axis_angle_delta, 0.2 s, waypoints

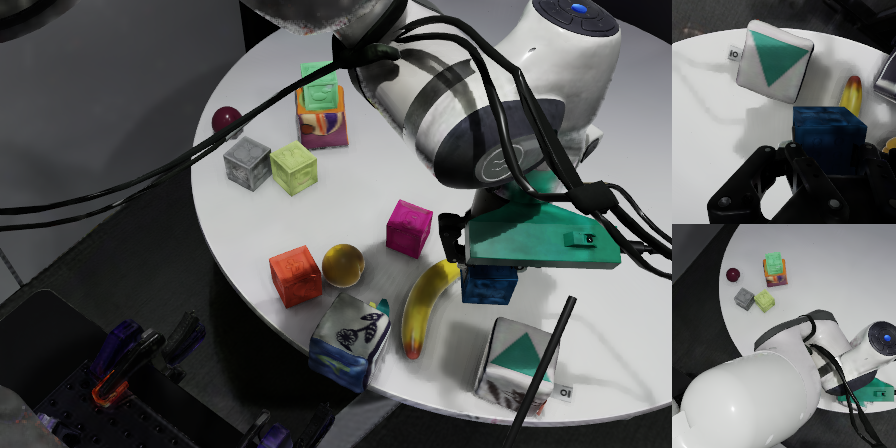R 476 -234 140, -1 1 -100, -54 84 2, 43. Camera 17 -341 754, 53 37 -77, 58 -82 0

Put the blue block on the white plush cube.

position: -1.7 -3.8 -0.3; rotation: -0.07 -0.05 -1.00 10.3; gripper: 0.2
